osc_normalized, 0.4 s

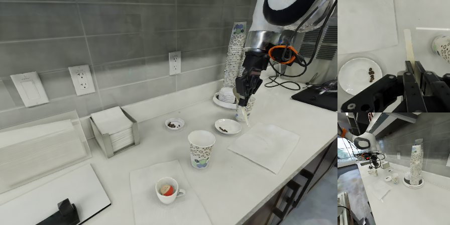R 455 21 197, 0 21 -98, 10 97 21, 10. Camera 231 544 447, 67 -56 -48, -66 -75 -3

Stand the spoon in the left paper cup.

[0.079, 0.247, 0.048, -0.052, -0.134, 0.129, 1.00]
